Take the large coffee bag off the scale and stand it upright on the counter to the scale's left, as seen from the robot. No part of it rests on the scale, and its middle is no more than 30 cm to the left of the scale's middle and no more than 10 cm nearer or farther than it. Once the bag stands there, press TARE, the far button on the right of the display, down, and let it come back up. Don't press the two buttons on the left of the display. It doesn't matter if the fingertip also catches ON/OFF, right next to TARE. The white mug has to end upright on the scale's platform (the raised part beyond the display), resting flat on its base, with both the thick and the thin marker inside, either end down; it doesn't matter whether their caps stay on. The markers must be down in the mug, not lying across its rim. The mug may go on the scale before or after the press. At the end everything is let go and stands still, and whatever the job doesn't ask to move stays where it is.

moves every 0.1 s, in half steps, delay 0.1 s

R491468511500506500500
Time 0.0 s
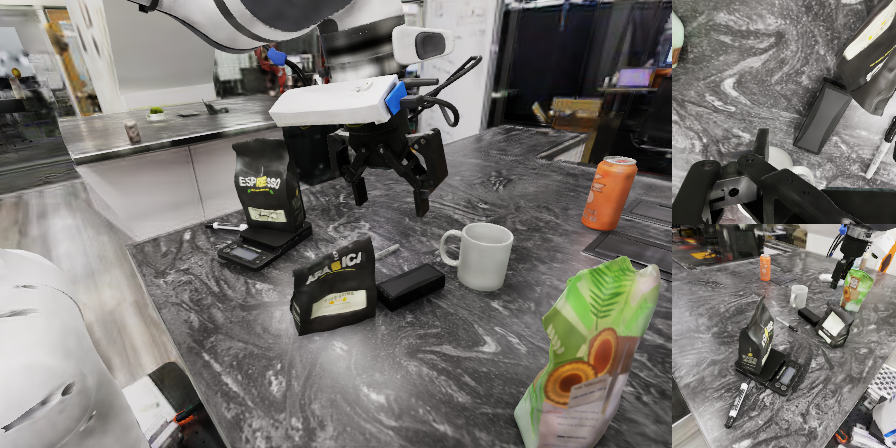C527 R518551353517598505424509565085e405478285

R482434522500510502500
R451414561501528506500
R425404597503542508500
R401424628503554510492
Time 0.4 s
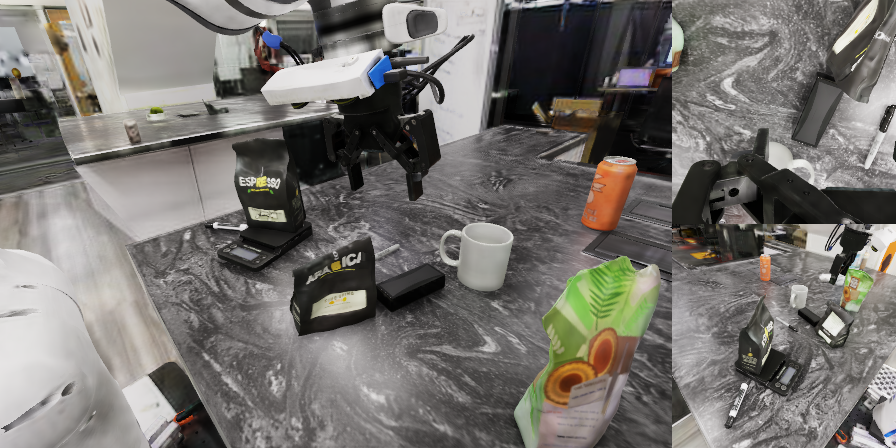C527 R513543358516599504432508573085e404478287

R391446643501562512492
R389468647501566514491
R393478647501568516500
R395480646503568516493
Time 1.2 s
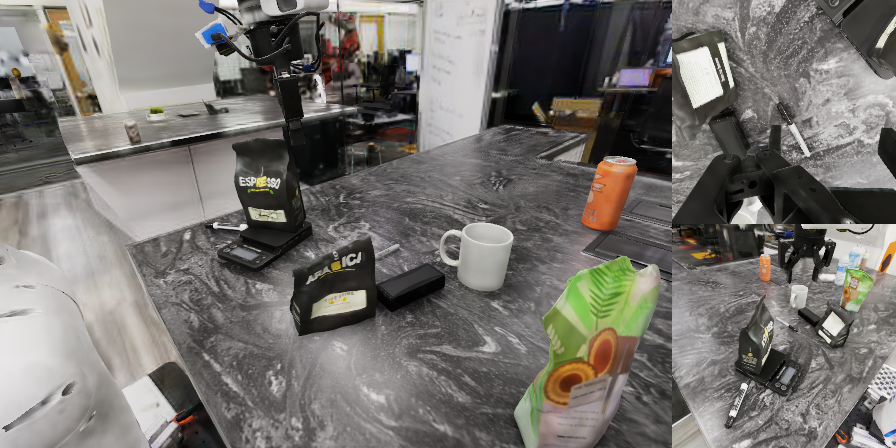C527 R477534404508600502495499600065e408475302

R392480651507570515500
R406490631505560516495
R420500612505552514500
R451502573503534512500
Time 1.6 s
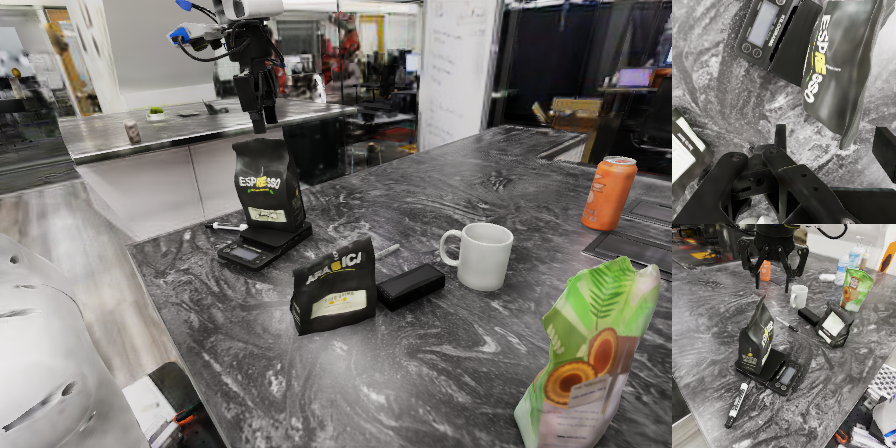C527 R463534422505600503524496597059e412474309

R476500542501520510500
R492494523501510508500
R497492514503506506500
R495490511503504506500
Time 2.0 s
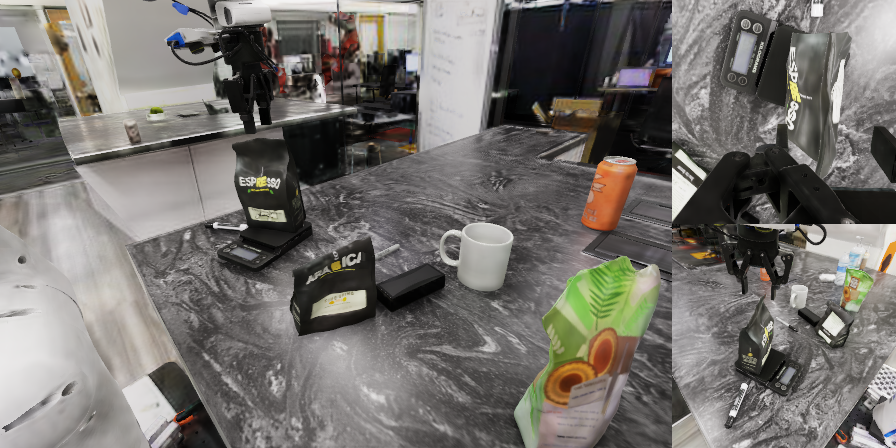C527 R462534425503600503529496596059e415473312

R495490507501504506500
R496492504
R498496502
hold
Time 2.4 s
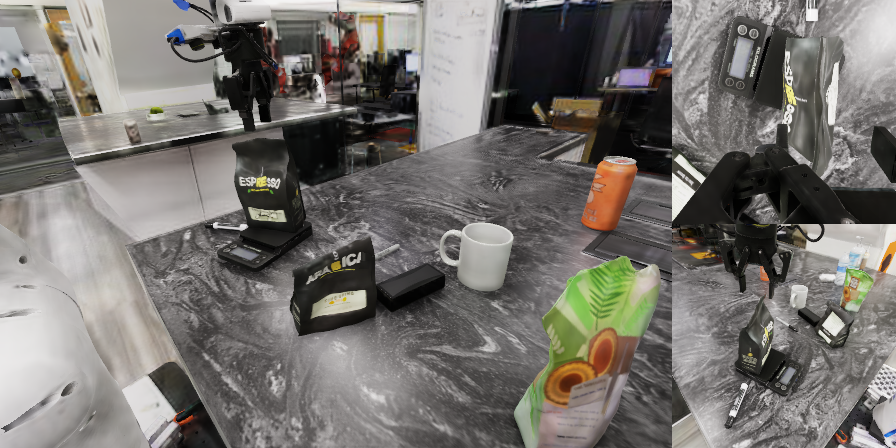C527 R461533426501600504530496595059e415473313

hold
hold
hold
hold
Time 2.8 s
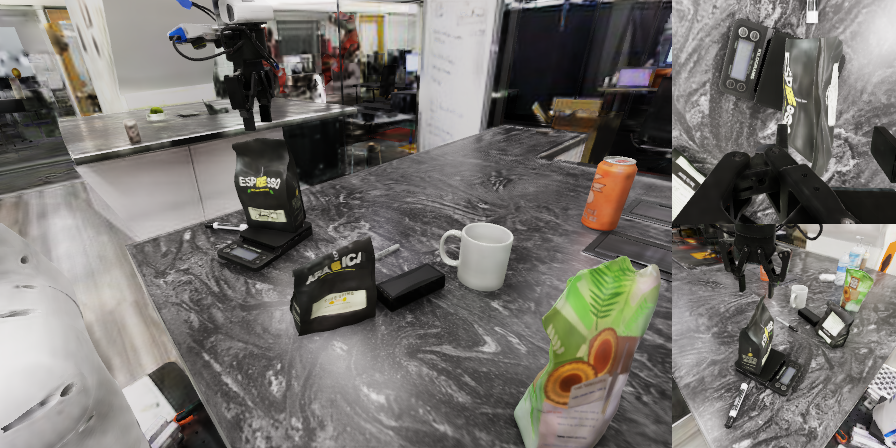C527 R461533426500600503530497595059e416473314

hold
hold
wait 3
R500526498502498498490
R500552500502496498490
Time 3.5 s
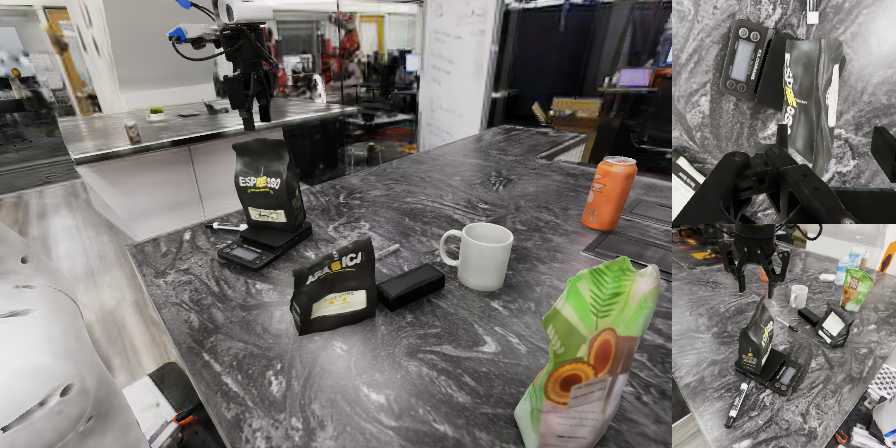C527 R461534426500600503530497595053e416473314

R500580500502496498490
R500598500
R502590500
R502576500
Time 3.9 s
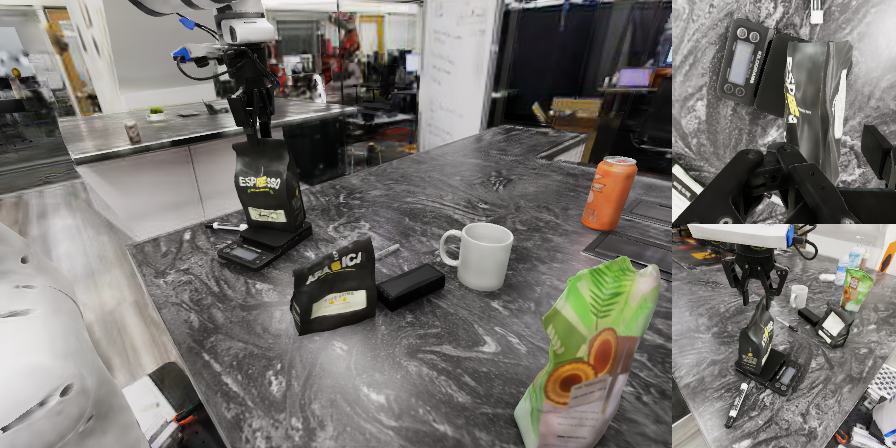C527 R461546426500600502530498595046e416473314

R500548502504496500487
R500528502504496500487
R500514504504494498490
R500508504504494498500
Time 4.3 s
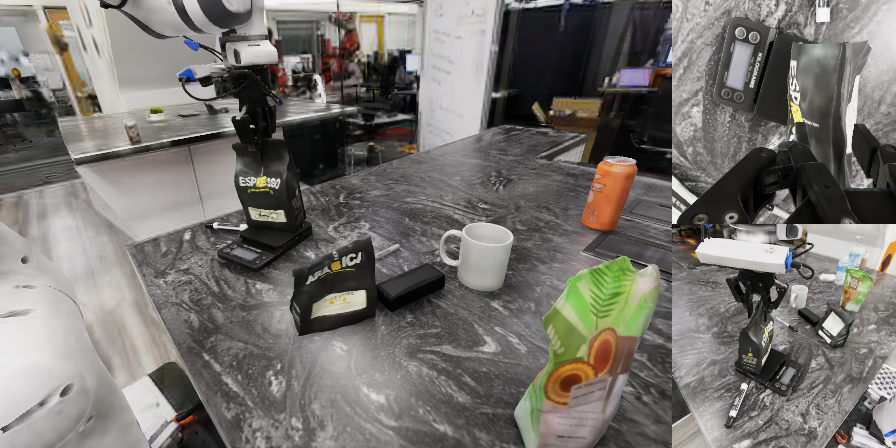C527 R461549426500600502531498595033e416473314

R500508504504494498500
R500508502
R498506500
R498502498
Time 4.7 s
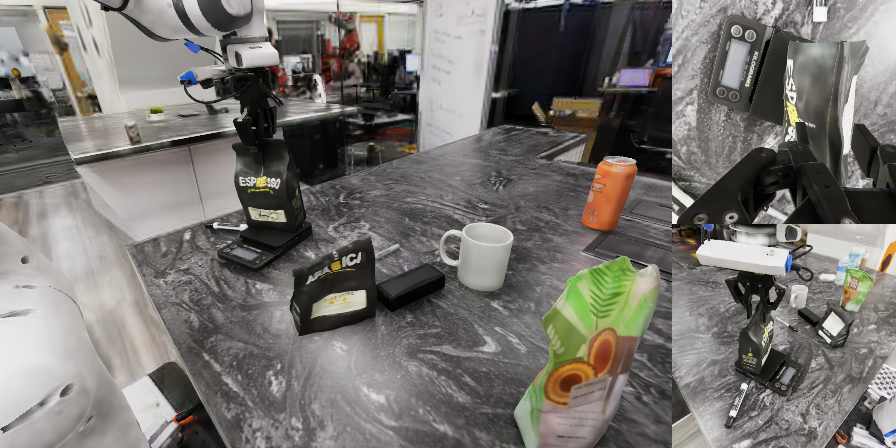C527 R461550427501600503529497596033e416473314

hold
R500498496
R500496496502500500466
R502498496502502500466
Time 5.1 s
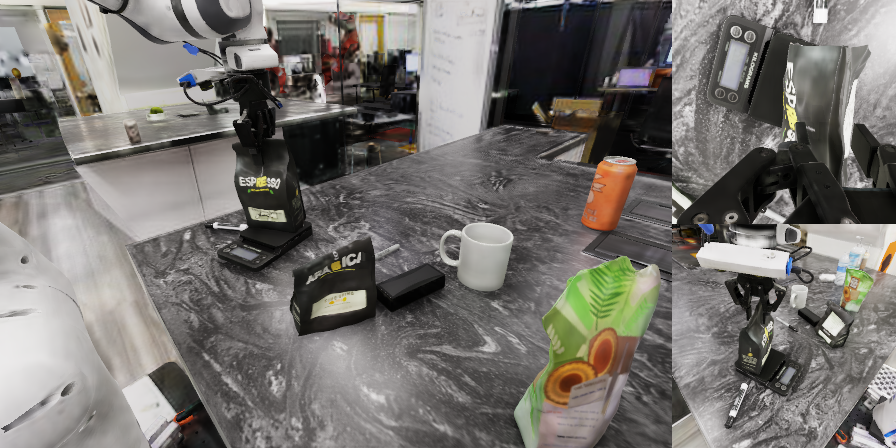C527 R461551427501600503528496596030e415473314

R502498496500502500470
R500500498500500500480
R500500498500500500486
R500500500500500500487
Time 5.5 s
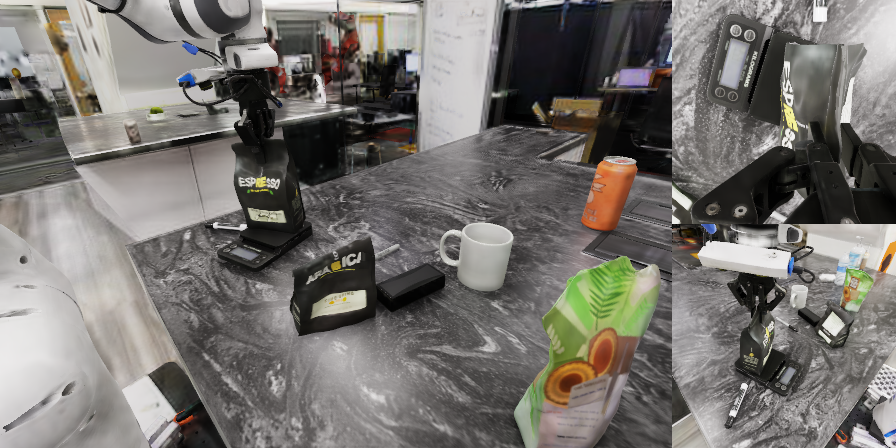C527 R461550426501600504528496596013e415473313

R500500500500500500487
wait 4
R498470502
R496440504500502500490
R479402530500508500490
R461372556500516502490
R438376594498524500490
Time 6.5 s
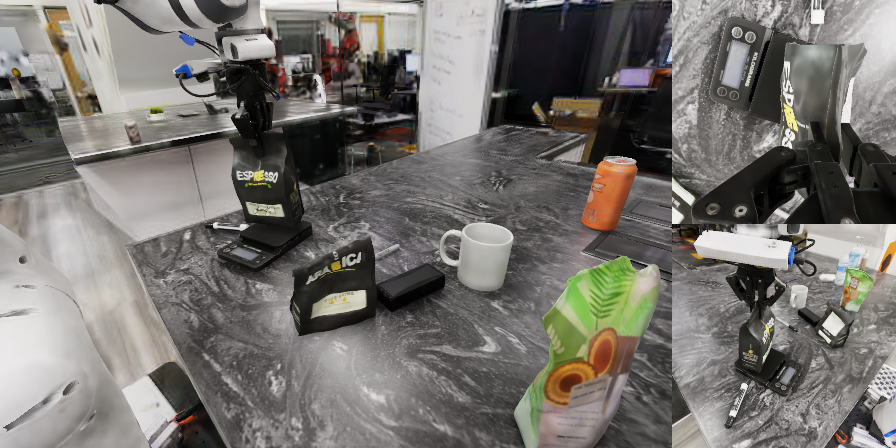C527 R459542428501600505530495595013e416473314

R423396624498530500490
R421434642496534500490
R426462650494536503490
R451518625494530505490
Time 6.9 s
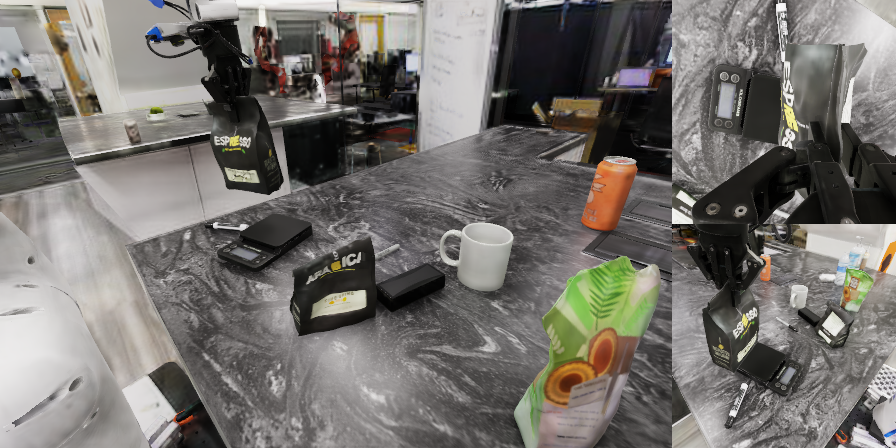C527 R444530443504600505543494590013e421474322

R473560599496524504490
R496590567496518504490
R506600548498514502490
R509598533502510498490
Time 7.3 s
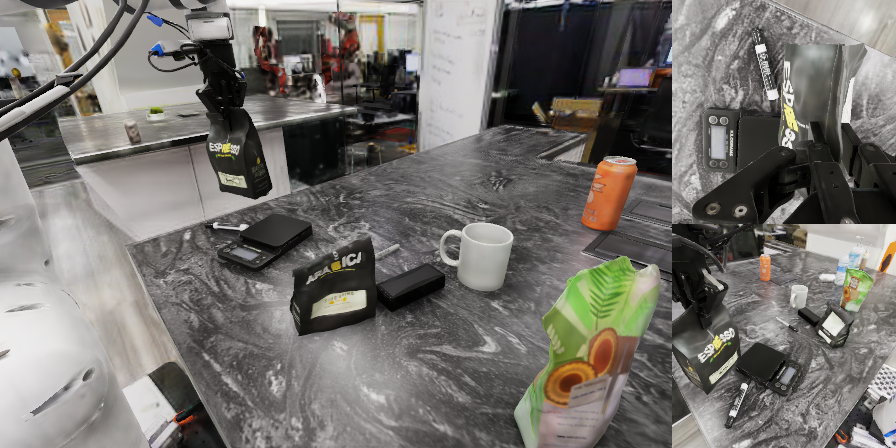C527 R439542453500600502551498586013e428477332

R508594523502506496490
R507576515503506494490
R507558511503504494490
R507530511503504494490
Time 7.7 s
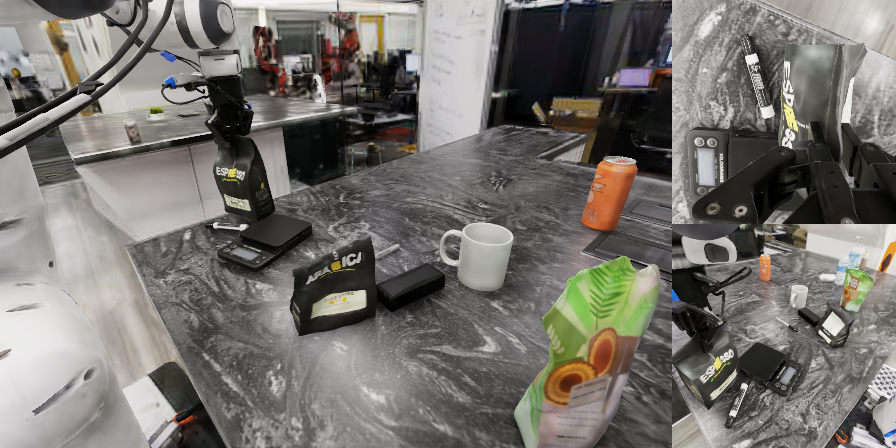C527 R439556455499600502552499586013e430477334

R509510511503504494490
R511500511501504494490
R511500509501504494490
R511500509501504494490
R511500509501504494490
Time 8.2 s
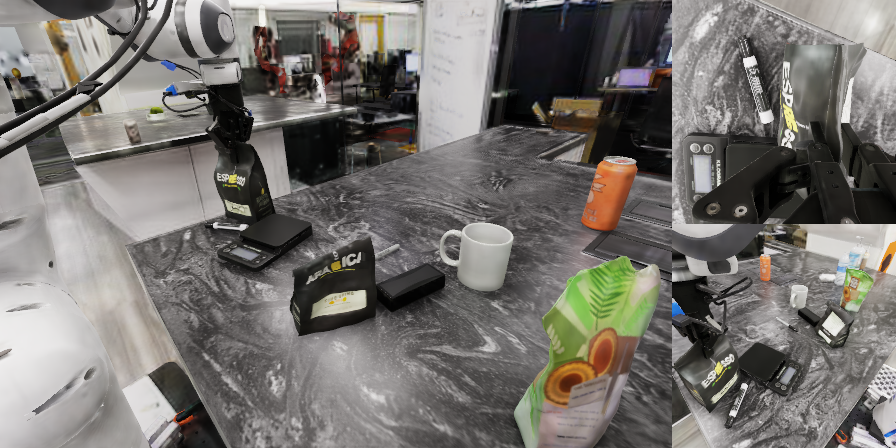C527 R439558455501600503552498585012e430477334

R509500509
R507500507
R503500508
R501500506
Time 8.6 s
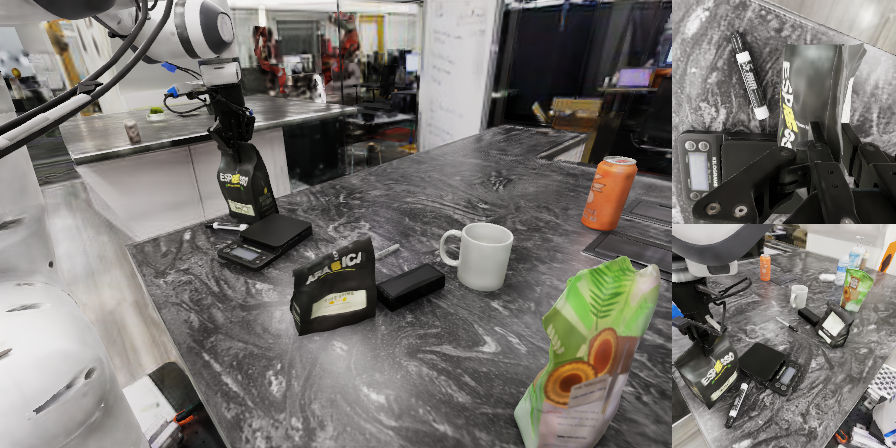C527 R441558455503600503553496585012e430478334

R499500506
R498500504
R498500504
R498500504
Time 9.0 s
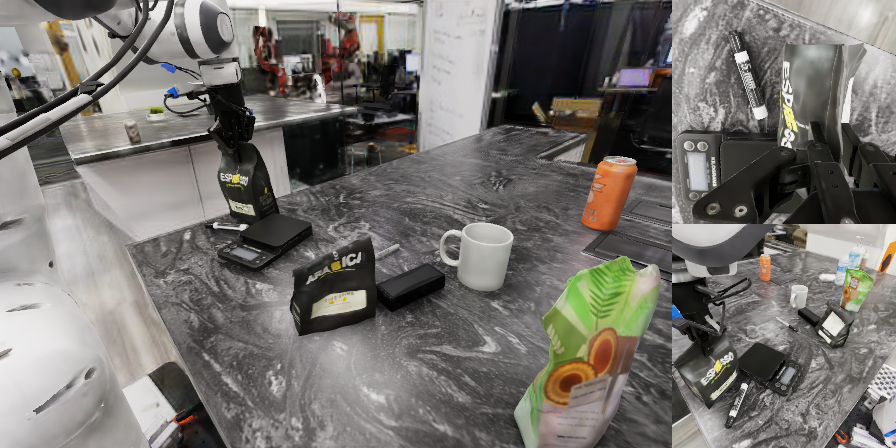C527 R440558456503600503553496585012e431478335

hold
hold
hold
hold
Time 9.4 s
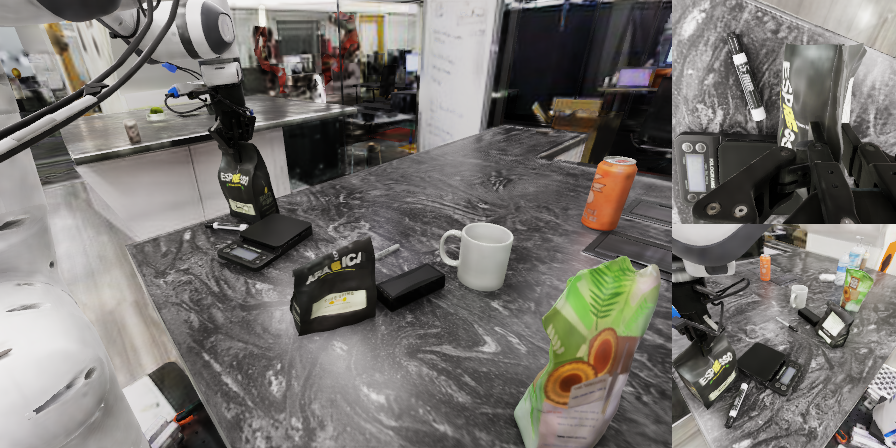C527 R440558456502600503553496585012e431478335

hold
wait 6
R502498496500500500540
R502498496500500500540
R502498496500500500540
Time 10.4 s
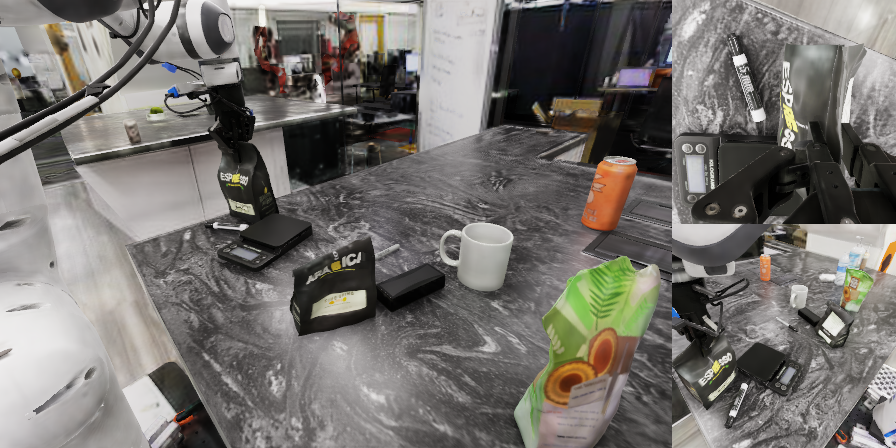C527 R440558457502600503553496585028e431478335

R502498496500500500537
R502498496500500500528
R502500496500500500519
R502500496500500500509
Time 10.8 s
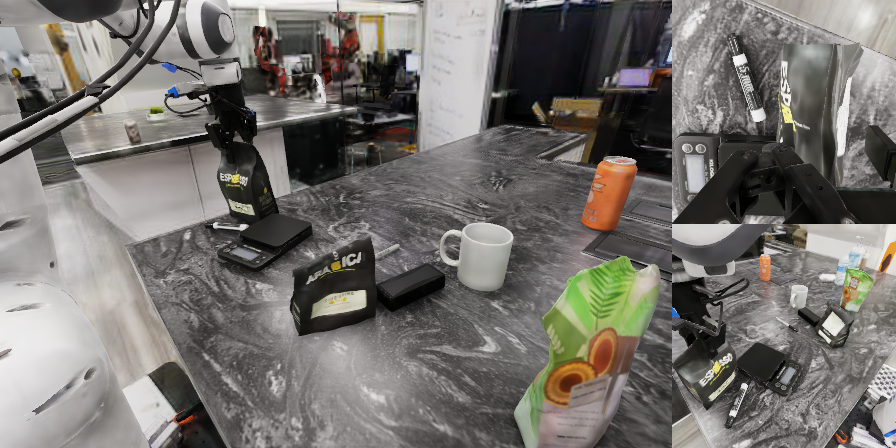C527 R440558456502600503553496585061e431478335

R500500496
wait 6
R500468498
R500438498
R503388492
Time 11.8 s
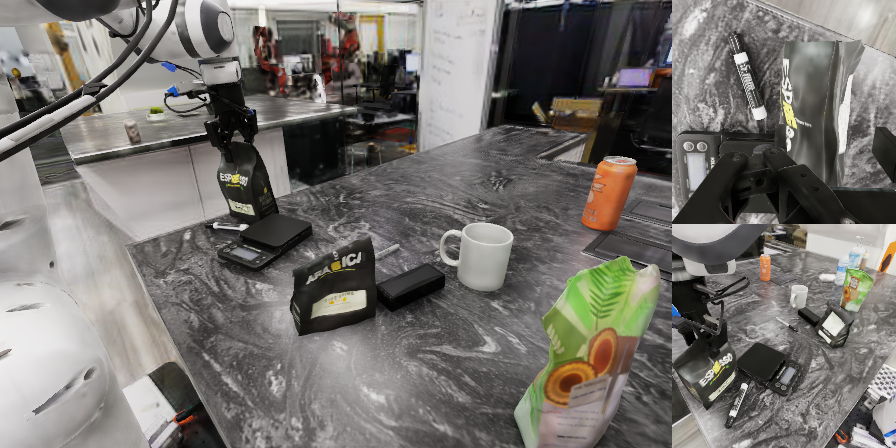C527 R441556456503600503553496585061e430477334

R505350486
R519378444500502504483
R533422404499504506483
R546494373499504506474
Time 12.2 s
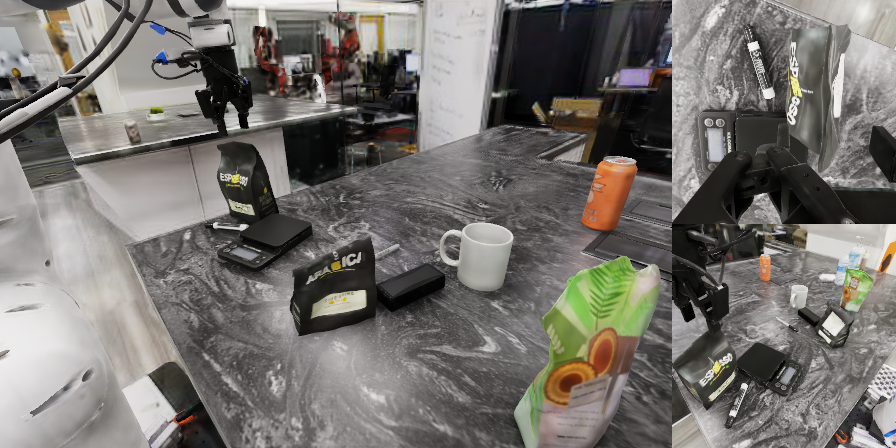C527 R443537447502600502554497584046e425475327

R555548356498506504484
R556582346498506500475
R554594344502506500482
R552598347504506498481
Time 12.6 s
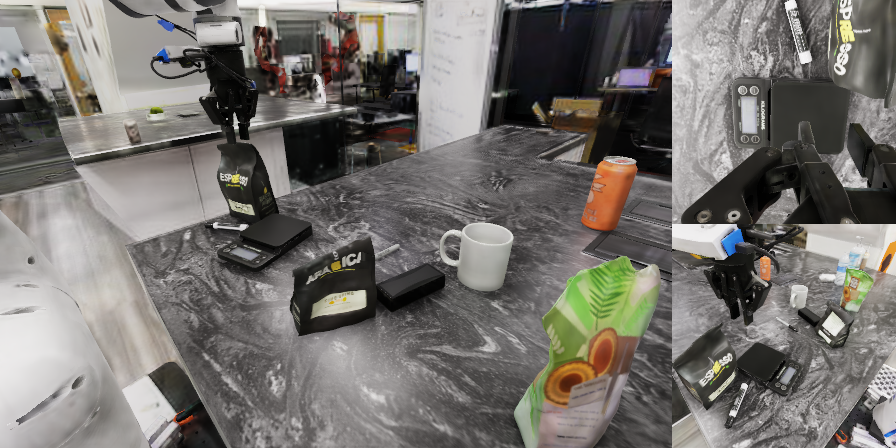C527 R449545428499600498557502582019e416474315

R550598349506506497490
R544614369506506497485
R536630388508504499494
R527650421508502499493
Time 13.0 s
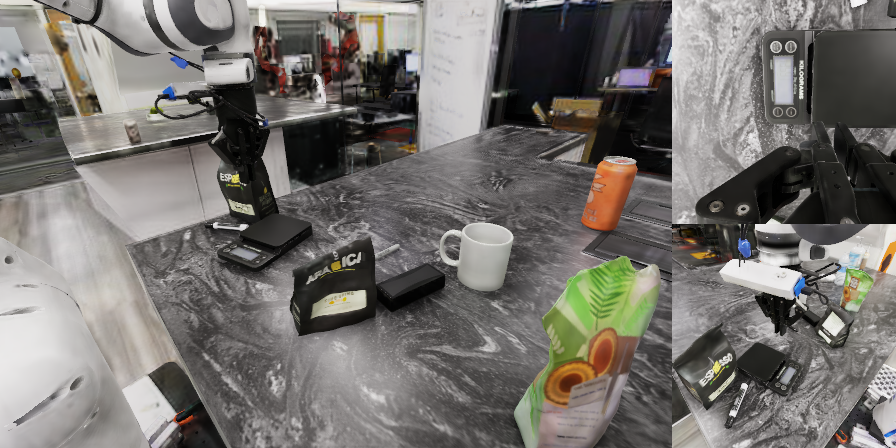C527 R456561408499600497560503580002e407475304

R519664444508500499500
R513652471506500499500
R507636487
R501588506
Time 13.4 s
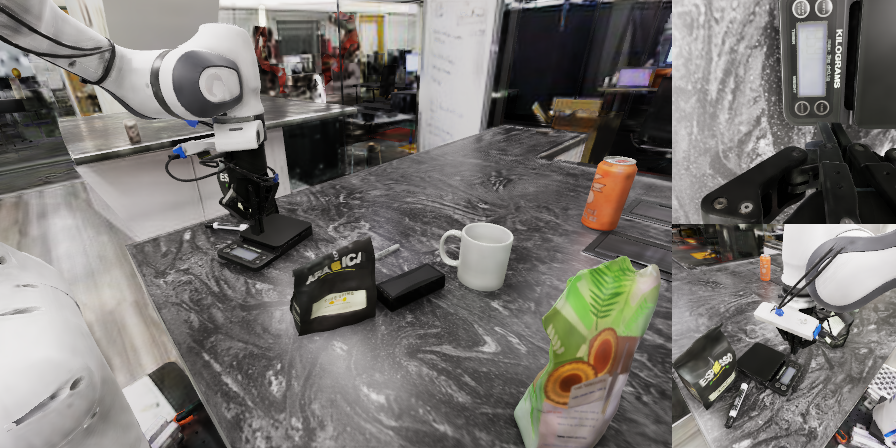C527 R459584398500600498561502579001e405475302

R498548516
R498518522
R500502526506498501500
R500500524
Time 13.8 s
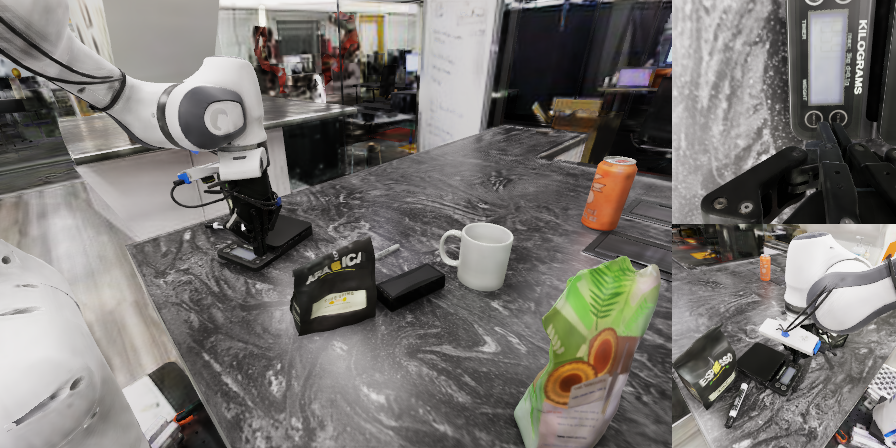C527 R459590398500600498561501579001e406475303

R498500524
R498502518
R497502514
R497502510
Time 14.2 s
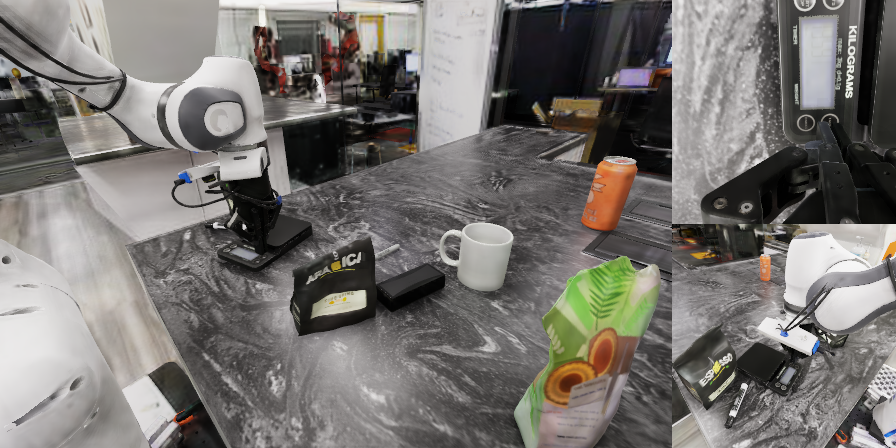C527 R459590399500600500561500579001e407475304

R499500508
R499498506
hold
hold
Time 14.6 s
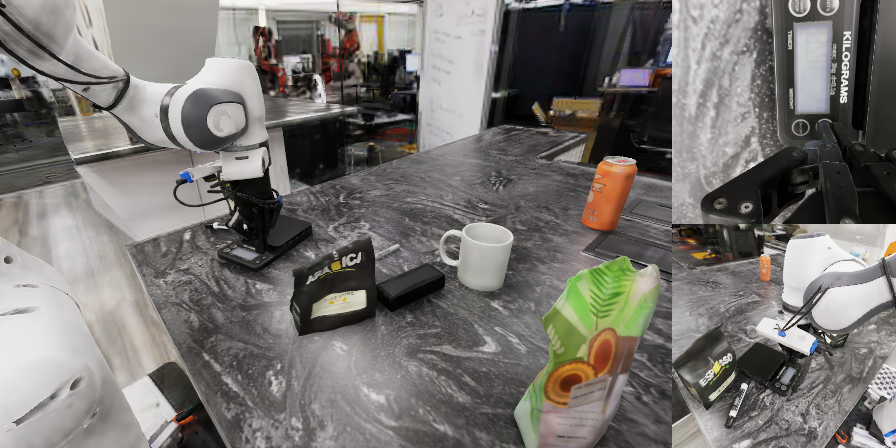C527 R459590401500600500560500580001e408474305

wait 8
R500500496
R500500496
R500500496
R500500496
R500506496
R502512496
R502514496
R502518498
R502522500
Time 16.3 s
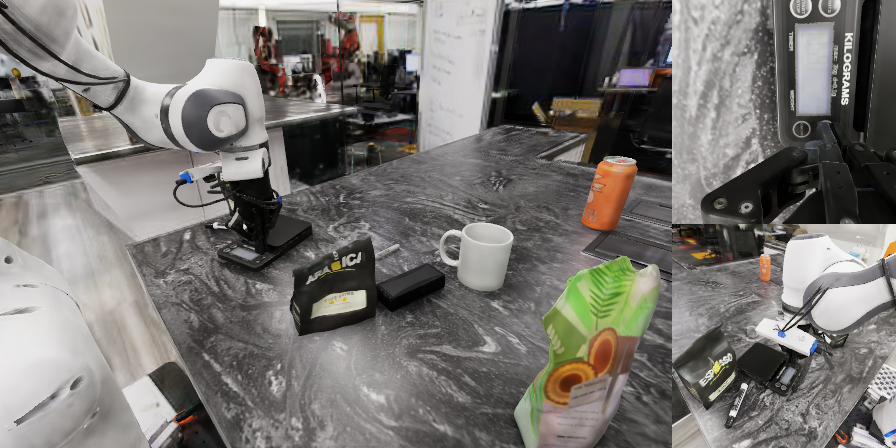C527 R459591400499600500560501580001e408474305

R502524502
R504526504
R505528506
R503528508
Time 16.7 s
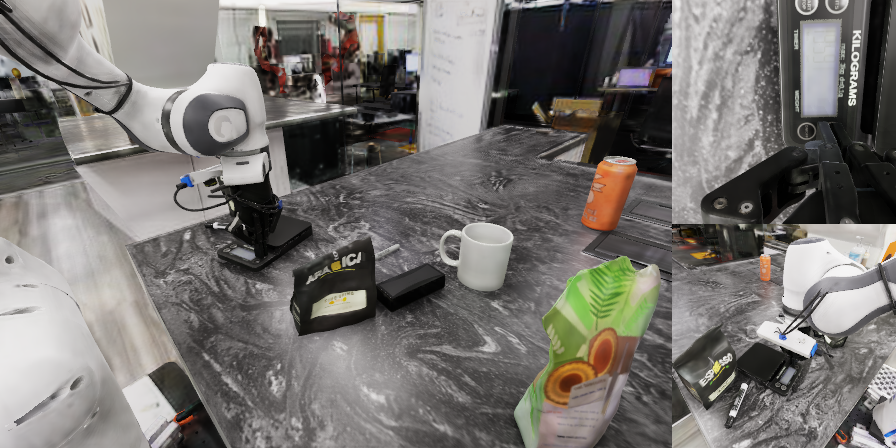C527 R459593399499600499561501580000e409474306

R503526508
R503526508
R500500500500500500500
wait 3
R504466500
R510432497
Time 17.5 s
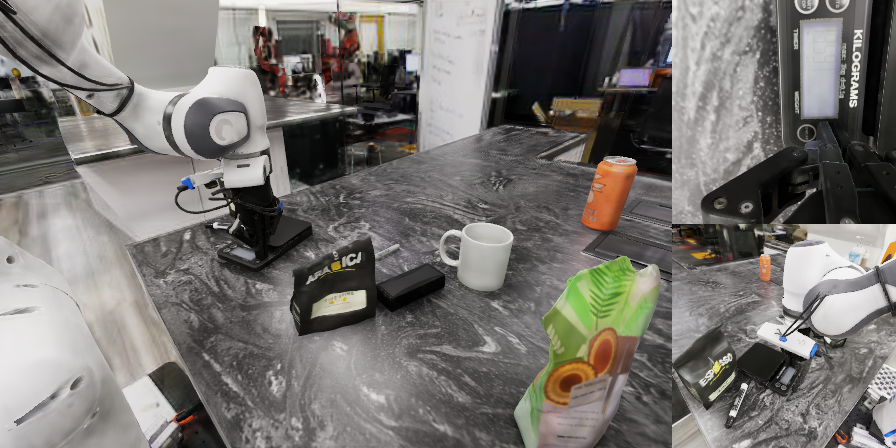C527 R459593399498600499561502580000e408474305

R549398485500502500514
R590378476502502498505
R635392461502502498509
R668416448
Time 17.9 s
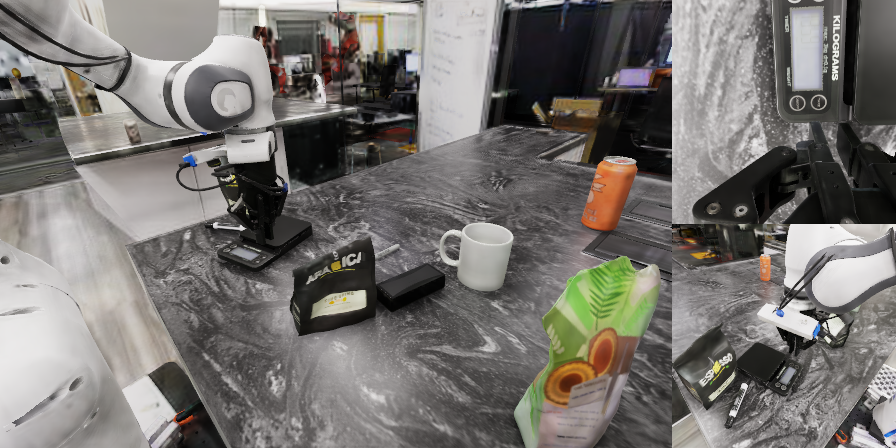C527 R469577397498600501562500579010e407474302

R683448443498502496511
R689468442496502498506
R690480446494502499510
R690484452492502501506
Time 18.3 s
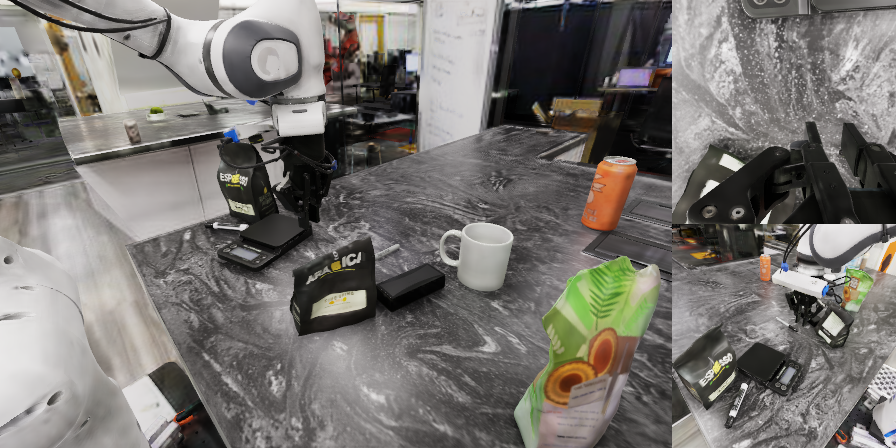C527 R492570389499600503563498577020e412474304

R693484454492502501509
R695484456492502501505
R697482454494502501508
R699482453494502501500
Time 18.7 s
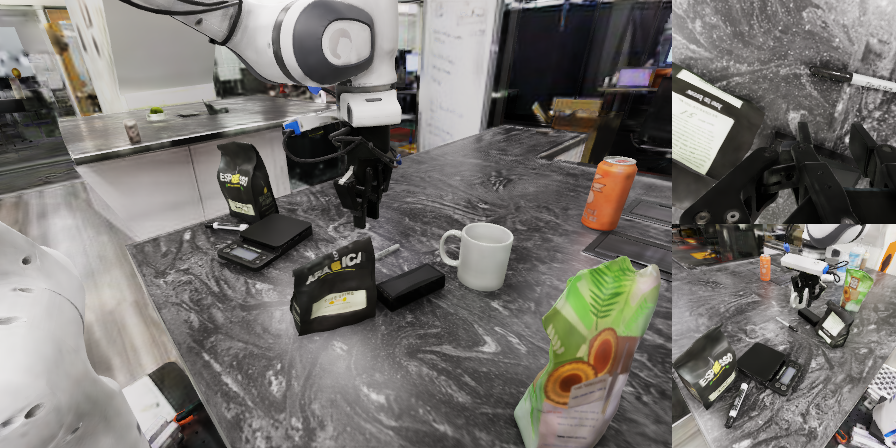C527 R518567381500600503565498576031e424473311

R698484451494502501507
R700488451492502501500
R679504457492502501505
R657518463492500501500
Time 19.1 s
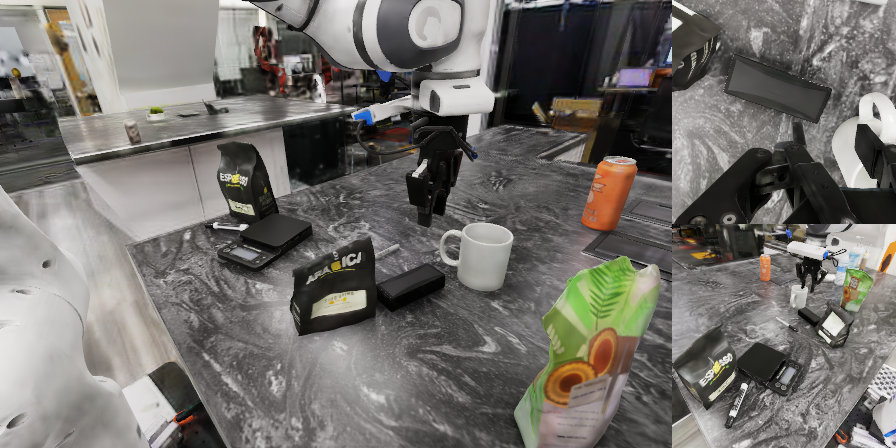C527 R547565373500600503567498574039e440475317

R606520478492498501500
R565514488494498501500
R536506495494498499500
R522498494494498499500
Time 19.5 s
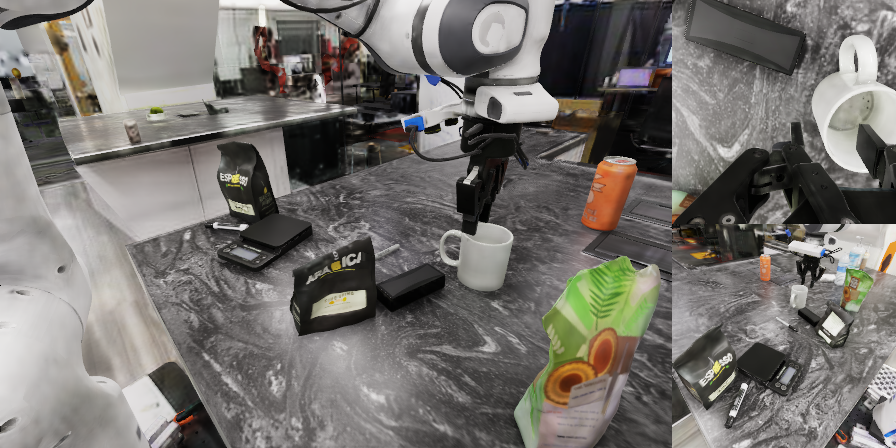C527 R555568372499600502568499574040e449478320

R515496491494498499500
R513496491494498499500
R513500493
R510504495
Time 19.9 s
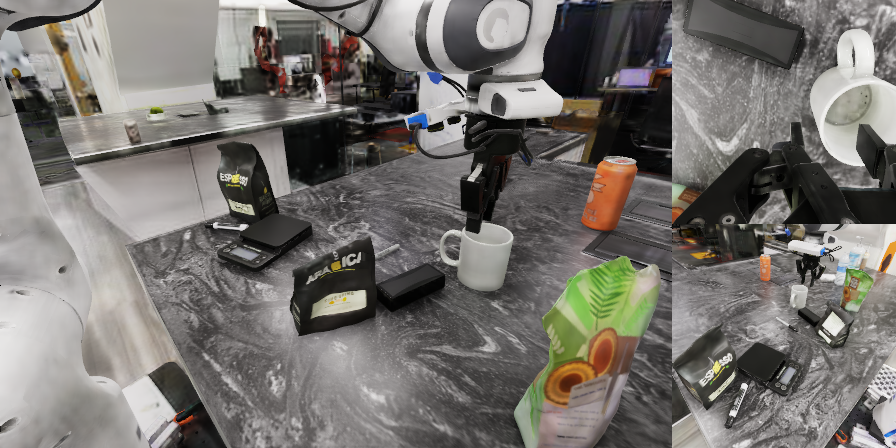C527 R557566371500600500567500574040e450478321

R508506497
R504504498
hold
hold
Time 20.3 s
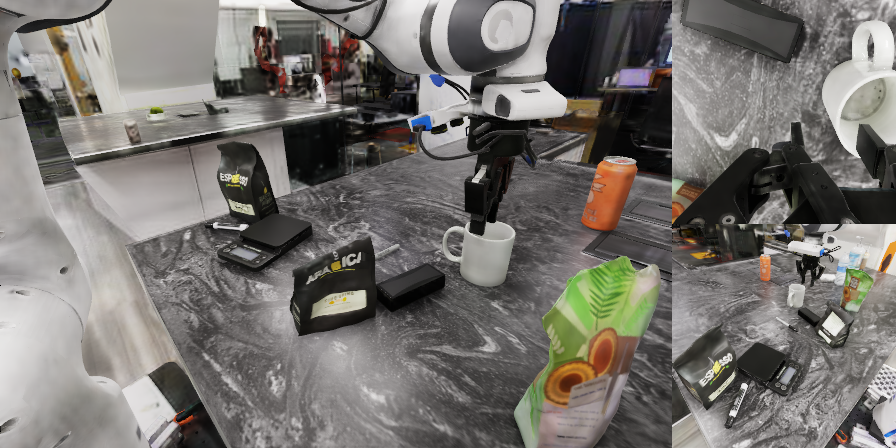C527 R558567371500600500567501574040e451479321

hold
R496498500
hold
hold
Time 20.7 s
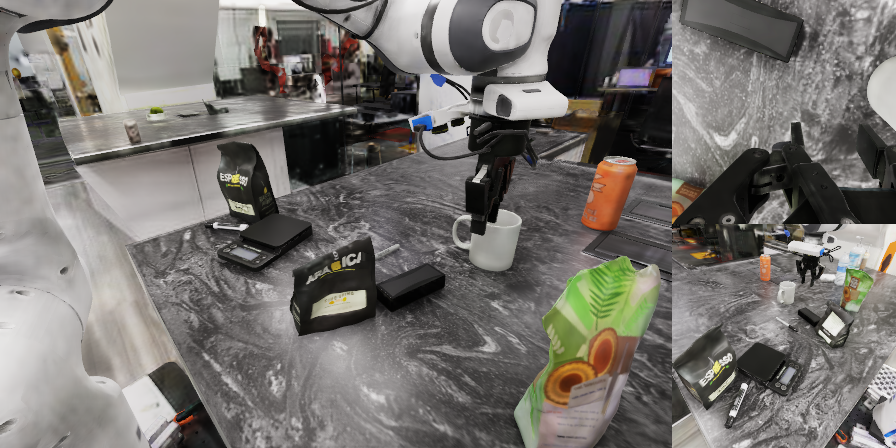C527 R558567371500600500567501574040e451479321

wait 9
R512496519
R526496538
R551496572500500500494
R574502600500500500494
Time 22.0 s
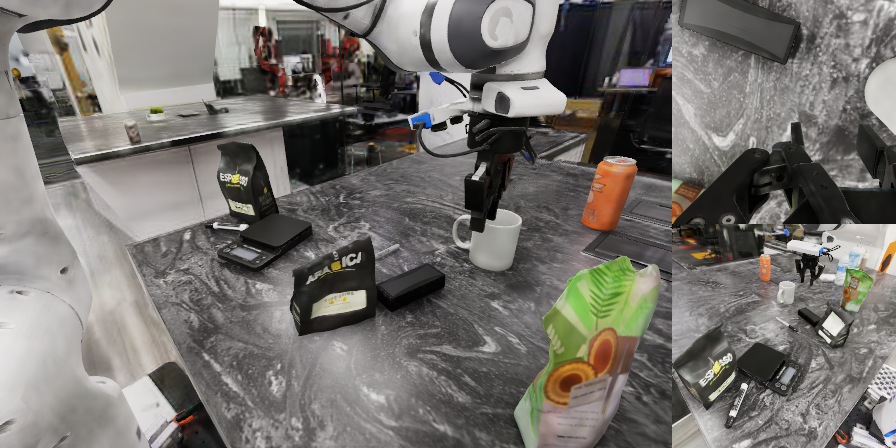C527 R558566373500600500567500575039e453480322

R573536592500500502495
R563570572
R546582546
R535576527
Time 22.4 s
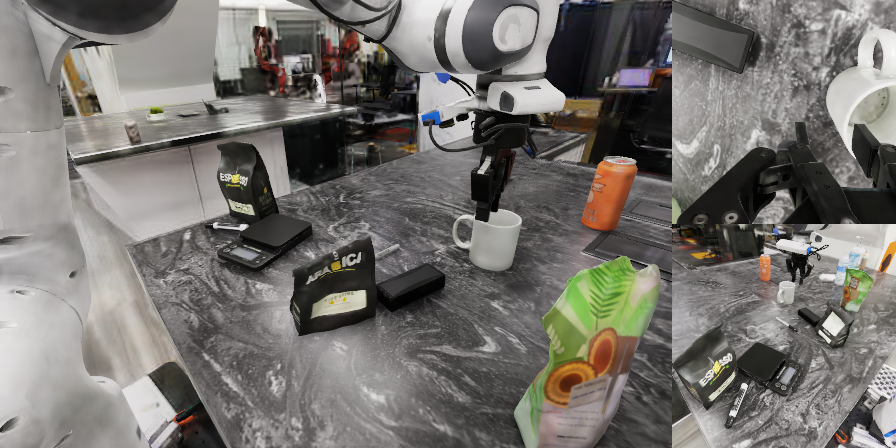C527 R565571383499600500566501575033e460484327

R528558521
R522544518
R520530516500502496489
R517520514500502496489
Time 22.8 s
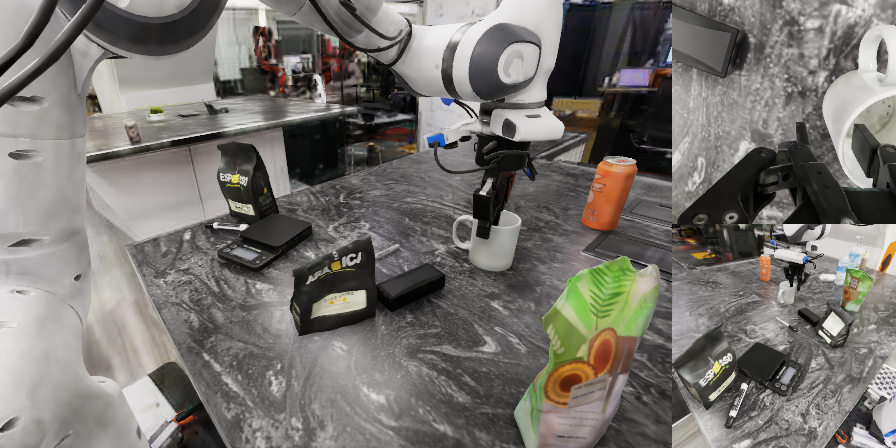C527 R566578384498600500566502575030e464486329

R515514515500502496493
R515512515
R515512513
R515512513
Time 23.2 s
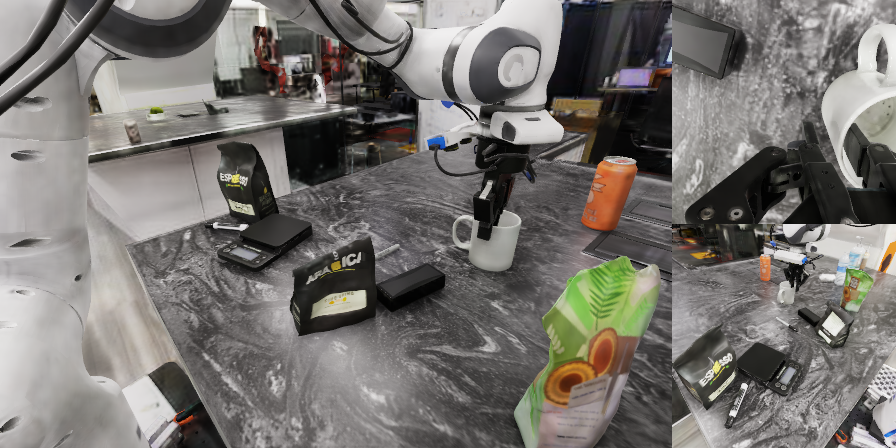C527 R566578385498600500567501575022e464487329

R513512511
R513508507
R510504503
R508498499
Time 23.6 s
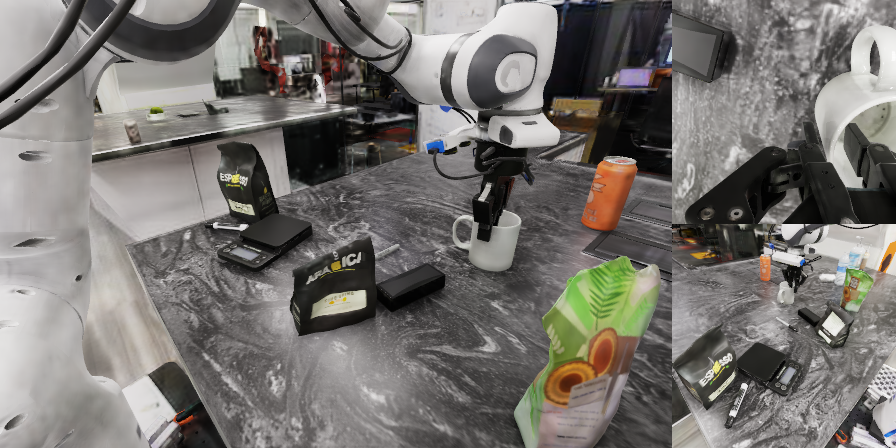C527 R567580386499600500567501574022e465487330

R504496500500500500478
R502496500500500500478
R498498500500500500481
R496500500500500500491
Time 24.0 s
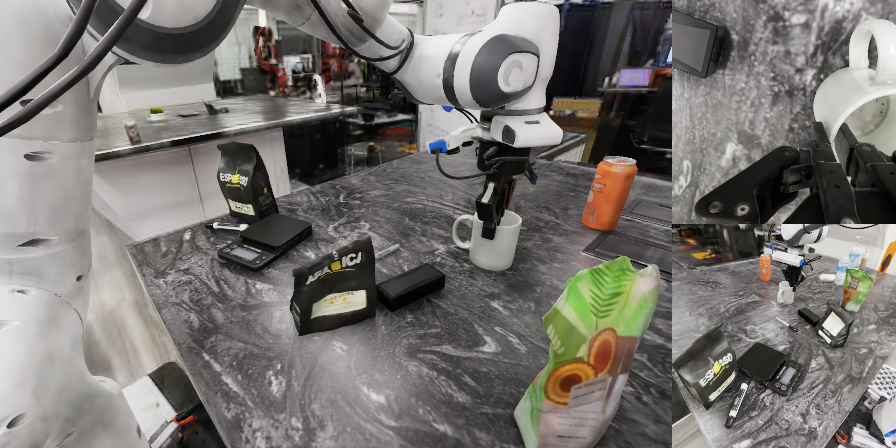C527 R569580386500600500567500574007e465488330

R496500498500500500494
R496500498500500500494
R496500498500500500494
R496500498
R496500498
R496500498
R496500498
R488470501
R478440504
R431420516
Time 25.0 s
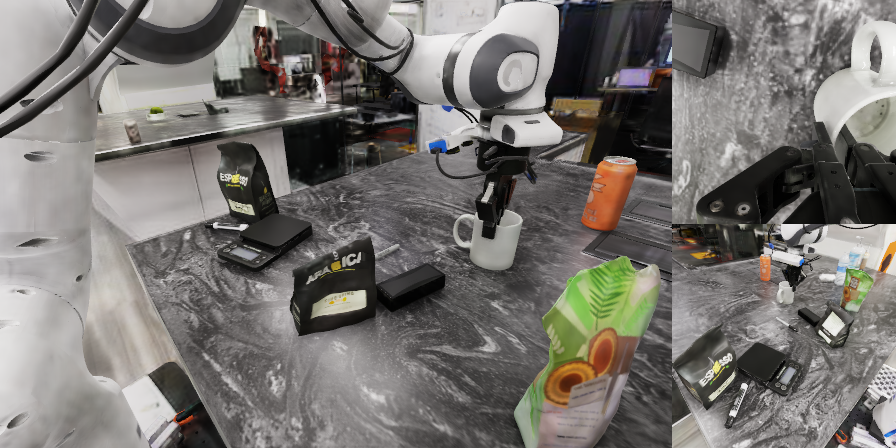C527 R567578386500600499567501574007e463486330

R388402527
R347414536
R319434539
R306458534
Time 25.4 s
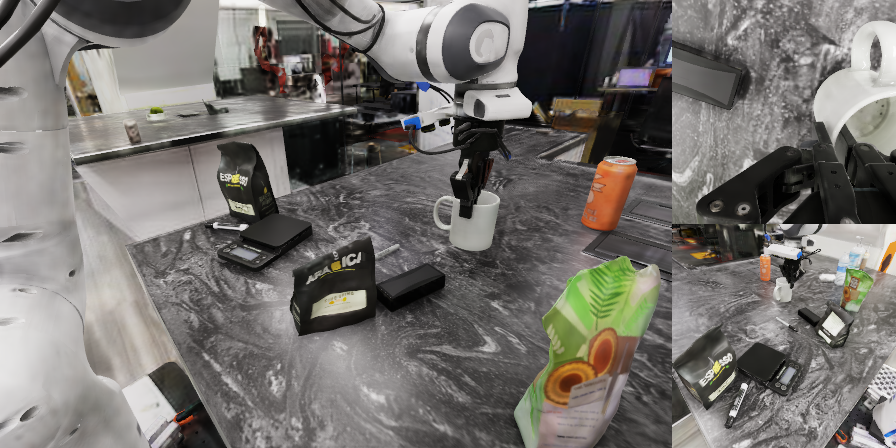C527 R549568394499600499567501574007e452481327

R304476530
R308484528
R314486529
R318486531
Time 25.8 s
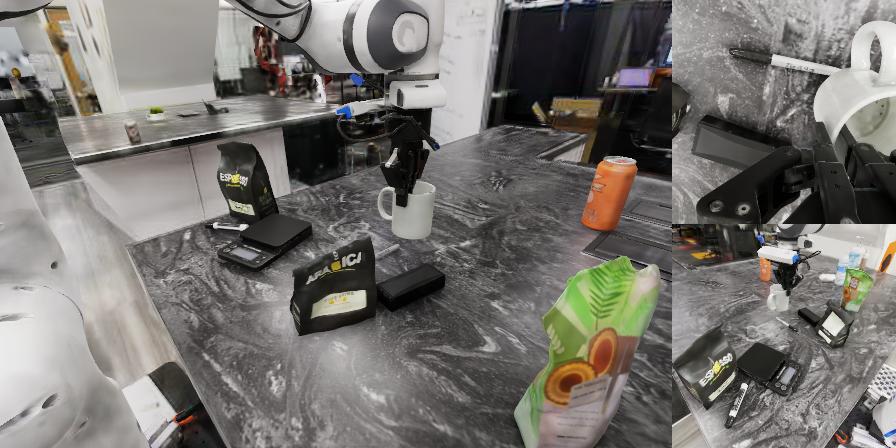C527 R524567400498600497567503575007e439476322

R320486533506500495494
R321484537508502497494
R321484541508502497494
R325484540508502499494
